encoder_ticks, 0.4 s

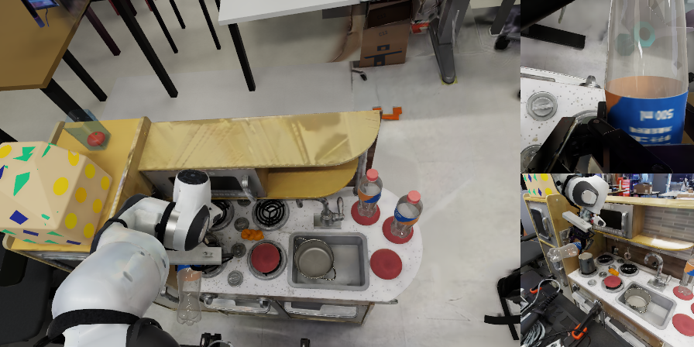R joints 15 39 -1 -103 26 121 -17, 524 215 204, -39 28 -88, -17 92 36, 66. Camera 308 -202 1141, 47 22 -85, 11 -97 -19
2220,2490,2035,872,2339,3424,1854,66

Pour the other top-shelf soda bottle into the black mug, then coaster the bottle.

2300,2231,1937,599,2252,3591,2040,25
